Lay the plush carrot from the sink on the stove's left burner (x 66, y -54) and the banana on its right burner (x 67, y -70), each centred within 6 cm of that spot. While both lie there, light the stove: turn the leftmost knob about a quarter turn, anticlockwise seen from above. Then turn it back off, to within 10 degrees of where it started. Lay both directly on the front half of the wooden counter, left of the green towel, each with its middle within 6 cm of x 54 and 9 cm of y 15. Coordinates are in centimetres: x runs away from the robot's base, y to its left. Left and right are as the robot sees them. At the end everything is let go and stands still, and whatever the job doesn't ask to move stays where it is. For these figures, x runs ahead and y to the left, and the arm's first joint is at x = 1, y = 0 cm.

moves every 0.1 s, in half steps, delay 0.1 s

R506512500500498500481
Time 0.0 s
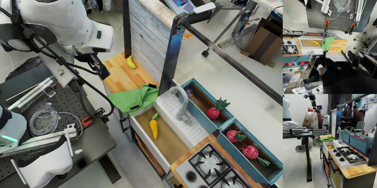C560 R461634353501597524434482573084e352530303

R513524499498494499481
R535558498496486499483
R556588497495480496493
R580626498493472495500
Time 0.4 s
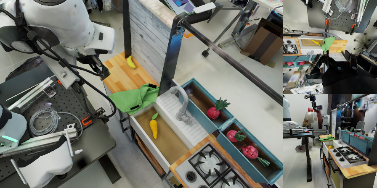C560 R463638352501597523431484571065e358529306

R597650498491466497500
R608664497489464496500
R619668495487462495500
R625672495485462494500
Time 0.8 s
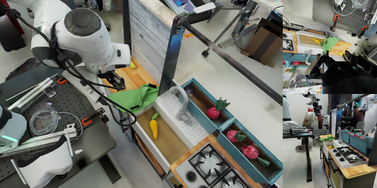C560 R473659352500598522420487559066e377530318

R628672494485460494500
R630672495485460494500
R629674497486460493500
R629676497488460493500
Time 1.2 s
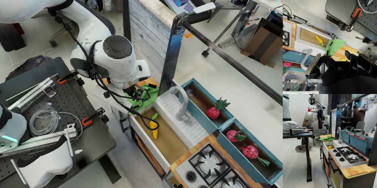C560 R486679351499599516411492546066e398538335

R627676496489460494500
R625676497492462493500
R624674499492464493500
R612668503496470494500
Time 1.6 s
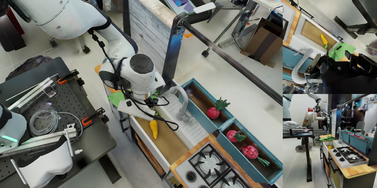C560 R502706349499600508403497525066e420558345

R600660505498476493500
R581640507500484494500
R566620507502490494500
R550586508501494496500
